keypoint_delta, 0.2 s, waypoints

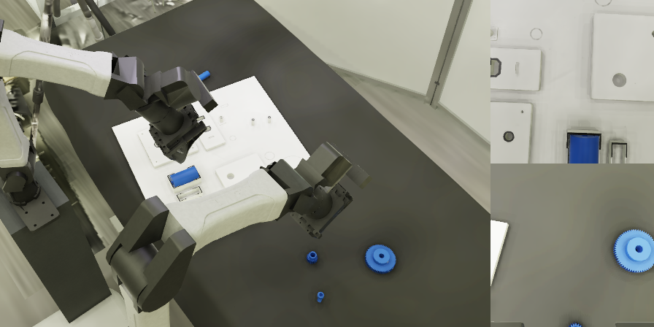R 139 979 552, 43 84 33, 62 0 -79, 13. L -143 1000 745, 39 90 18, 47 -3 -88, 39. Camera 1098, 0 81 58, 100 0 0

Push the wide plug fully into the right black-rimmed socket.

R446508528495504492481504516 L471500548496500512500500496
